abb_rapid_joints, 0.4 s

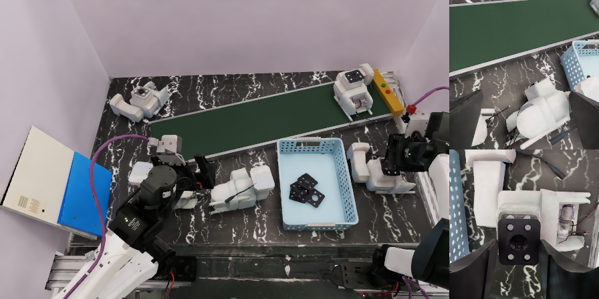R joints -18 73 56 -42 -15 -13, 291 -359 134, 56 8 -82, 3 -100 -8, 44. L joints -34 30 37 -25 -17 -24, 223 195 231, 92 -27 -28, -18 -93 31, 92. Camera -182 65 968, 52 7 -85, 5 -100 -5
T_ROB_R: MoveAbsJ [-17.7,73.1,56.5,-41.7,-15.3,-13.1], vmax, fine, tool0;
T_ROB_R: g_MoveTo 44.2;
T_ROB_L: MoveAbsJ [-34.5,29.7,36.6,-24.6,-17.4,-23.8], vmax, fine, tool0;
T_ROB_L: g_MoveTo 92.0;

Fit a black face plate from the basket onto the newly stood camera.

T_ROB_R: MoveAbsJ [-17.0,73.6,56.8,-40.6,-14.8,-12.6], vmax, fine, tool0;
T_ROB_R: g_MoveTo 37.2;
